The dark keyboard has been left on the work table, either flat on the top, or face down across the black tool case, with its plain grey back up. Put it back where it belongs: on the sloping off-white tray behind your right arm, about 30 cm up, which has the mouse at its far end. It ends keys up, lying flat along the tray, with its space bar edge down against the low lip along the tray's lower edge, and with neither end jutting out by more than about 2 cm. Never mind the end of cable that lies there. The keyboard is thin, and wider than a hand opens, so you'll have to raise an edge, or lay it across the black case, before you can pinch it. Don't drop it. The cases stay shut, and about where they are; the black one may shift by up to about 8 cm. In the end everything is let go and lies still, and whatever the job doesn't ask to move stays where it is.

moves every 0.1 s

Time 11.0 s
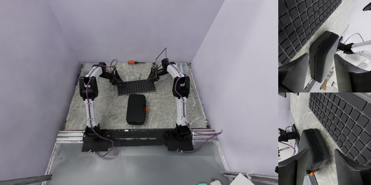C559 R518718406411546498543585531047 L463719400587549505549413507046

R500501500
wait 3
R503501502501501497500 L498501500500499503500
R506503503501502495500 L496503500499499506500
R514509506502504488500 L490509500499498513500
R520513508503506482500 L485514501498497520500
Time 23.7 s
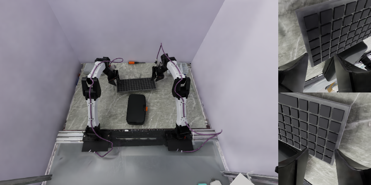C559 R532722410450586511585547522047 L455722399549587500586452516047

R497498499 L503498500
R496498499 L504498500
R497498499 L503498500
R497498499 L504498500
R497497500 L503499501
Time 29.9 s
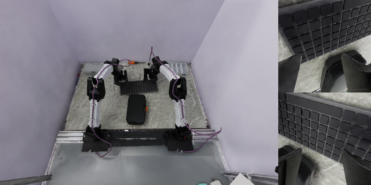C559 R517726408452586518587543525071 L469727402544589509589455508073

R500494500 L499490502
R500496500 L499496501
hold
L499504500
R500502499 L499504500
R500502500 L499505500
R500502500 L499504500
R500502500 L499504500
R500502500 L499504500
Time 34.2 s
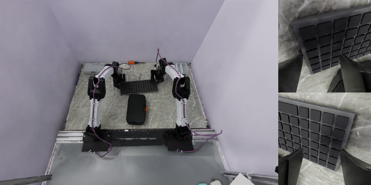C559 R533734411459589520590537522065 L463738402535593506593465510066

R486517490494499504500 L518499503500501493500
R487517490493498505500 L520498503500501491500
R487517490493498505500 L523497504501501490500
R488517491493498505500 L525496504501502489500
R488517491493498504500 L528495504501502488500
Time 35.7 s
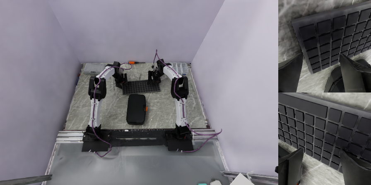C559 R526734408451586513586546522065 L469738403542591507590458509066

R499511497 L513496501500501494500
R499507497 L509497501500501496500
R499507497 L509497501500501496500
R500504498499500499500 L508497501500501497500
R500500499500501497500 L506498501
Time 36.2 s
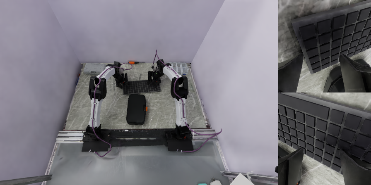C559 R526735408451586513586546522065 L469738403542590507590457509066

R501491502502503494500 L503499501499500500500
R503482504504504491500 L501501501499499502500
R509477506506505489500 L498502501499499505500
R516471508507505489500 L495504501499499507500
R531472511507505491500 L492505501499499509500
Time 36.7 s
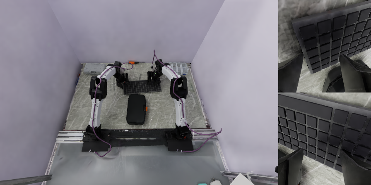C559 R526735408457589514589540520065 L471738403542590506590457509066

R542472513507504493500 L487505500498498510500
R550473513507503495500 L486505499498498509500
R556476514508502496500 L486505498498498508500
R544477511508500496500 L486505498499498508500
R534480508507498497500 L486505498499498508500
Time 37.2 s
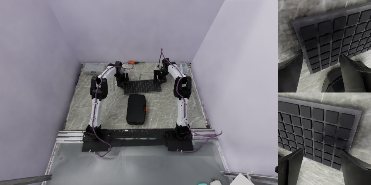C559 R541734411460590517592537515065 L471738403541591506591459510066

R527485504506497497500 L486505499499498508500
R518485502506497497500 L486505498499499508500
R514491502505498498500 L486505498499499507500
R511496501505498498500 L486504498499499506500
R510498502505499498500 L487504499499499505500
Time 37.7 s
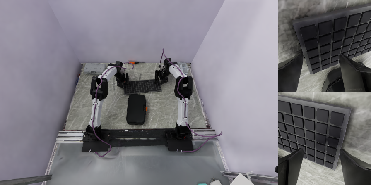C559 R544736411461590517591536518065 L471738404539592506591461510065

R509498503505499498500 L488504499499499505500
R508496505505499499500 L490503499499500504500
R507497505505499499500 L492503499499500503500
R507499504505499498500 L494503498
R507499502504499498500 L496502499
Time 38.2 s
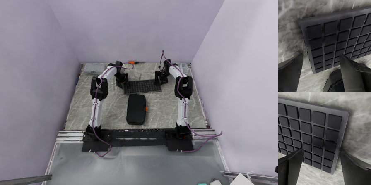C559 R544738411461590518591536518065 L470738403535593507593464511065

R507499502504499498500 L497502499
R507501502504499498500 L498502499
R508501502504499498500 L498502499
R508501502503499498500 L498502499
R508501502503499498500 L498502499
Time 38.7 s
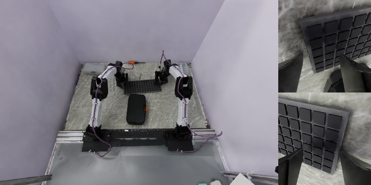C559 R544738411461590519591536518065 L469739403535594506593465510065

R507501502503499498500 L498502499
R507501502503499498500 L498502499
R507501502503499498500 L499502499
R508501502503499498500
R508501502503499498500
R508501502503499498500
R507501502503499498500
R507501502503499498500
R507501502503499498500
R508501502503499498500
R508501502503499498500
R508501502503499498500
R506500502503499498500 L502502499
R505500502503499498500 L503501499
R502500502503499498500 L507501500
R500499501 L511500501
R495498500502499500500 L517499502500501498500
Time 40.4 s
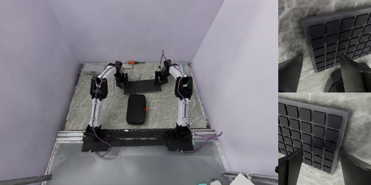C559 R544738411461590519591536518065 L469739403535594506593465511065

R490497498501499502500 L522497503501501496500
R483496496501498505500 L527495503502502493500
R476494493500496508500 L534493503502503490500
R469493491499495510500 L540490503503504488500
R463491488498494513500 L546487504504504485500
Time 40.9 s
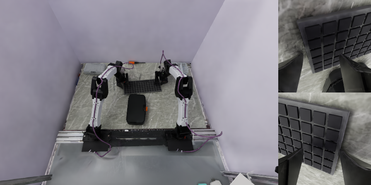C559 R543738411460590519591536519065 L470738403536593505592463510065

R461486488498494514500 L544483504504504486500
R460482488498494514500 L543478504504504485500
R460476489499494514500 L542473505504504485500
R460470490500494514500 L543467505505504485500
R460464491500494515500 L542461505505504485500
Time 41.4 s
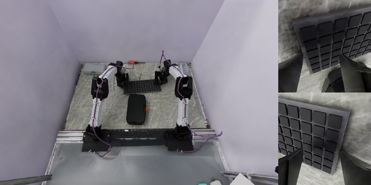C559 R543738411460590519591537519065 L471738403536593504592463511065

R459458492501494515500 L542456505506503484500
R457456492501494515500 L539453504506504484500
R454454494503494515500 L536451505507504484500
R450456493503495515500 L530452506508504484500
R446457492504495515500 L524454507509504484500
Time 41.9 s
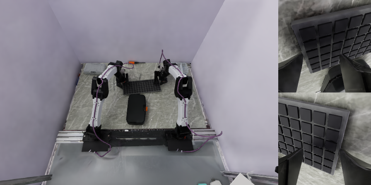C559 R541736410460590517591537519066 L469737402535593501593465512066

R442457492504495515500 L520455507509504484500
R441457492505496514500 L519456506509504484500
R442457492505496514500 L521456503509504483500
R445457493506496514500 L523455501509504483500
R450459494506496514500 L528452502510505483500
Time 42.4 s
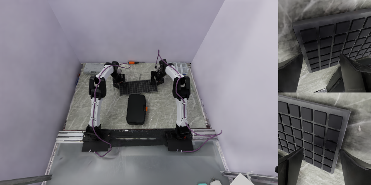C559 R534735409459590517591538519066 L462739401535594499593466513066

R453460494506496513500 L530451505511505483500
R454462494505497513500 L532451506511505483500
R454463493505496513500 L532452505511504483500
R454463493505496513500 L532452504510504483500
R455463493505496513500 L532452504510504483500
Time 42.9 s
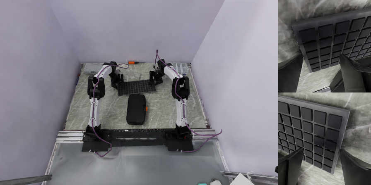C559 R530735408459589517590538518066 L458739400535594499593466512066

R456463493506496513500 L533452506511504482500
R459463493506496513500 L536452506511504482500
R461463494506496512500 L538452506511504482500
R462462496506496512500 L540452508511504482500
R463462497506496512500 L541451508511503482500
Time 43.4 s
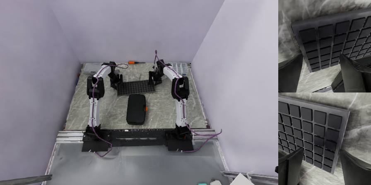C559 R529735408458589517590539518066 L457739400534594498593466512066

R463462497506496513500 L541451508511503482500
R463462497506495513500 L541451508511503482500
R463462497506495513500 L541451508511503482500
R464462497506495513500 L541451508511503482500
R463462497506495513500 L541451508511503482500
R463462497506495513500 L541451508511503482500
R463462497506495513500 L541451508511503482500
R463462497506495513500 L541451508511503482500
R463462497506495513500 L541451508511503482500
R463462497506495513500 L541451508511503482500
R463462497506495513500 L541452508511503482500
R463462497506495513500 L541451508511503482500
R463462497506495513500 L541451508511503482500
R463462497506495513500 L541451508511503482500
R463462497506495513500 L541451508511503482500
R464462497506495513500 L541451508511503482500
R463462497506495513500 L541451508511503482500
R463462497506495513500 L541451508511503482500
R463462497506495513500 L541452508511503482500
R463464497506495512500 L541453508511503482500
R462466496506495512500 L541455508511503482500
R461471496506495512500 L541460506511503482500
R460476495506495512500 L540464505511503483500
R459481495505495512500 L539469504510503483500
R459483495505496512500 L539474504509503484500
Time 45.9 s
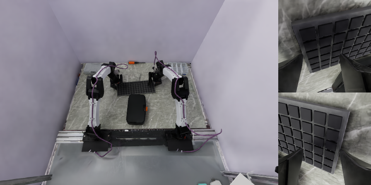C559 R529737407459590517591538518066 L457739399535594501593465511066

R463481497506496511500 L535477504508503485500
R466482498506497510500 L531480504507503487500
R467481499505496509500 L531481504506503487500
R469483499505496508500 L528482504505503488500
R472484500505497507500 L526484504505502489500
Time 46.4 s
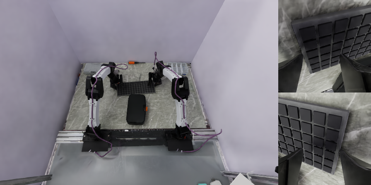C559 R529738407460590519591537517066 L457739399535594502593465510066

R475485500505497506500 L524485503505502490500
R477487501505497506500 L521486503505502491500
R478487501505497505500 L520487503505502492500
R480488501505498505500 L518488503504502493500
R480488501505498505500 L518488503504502493500
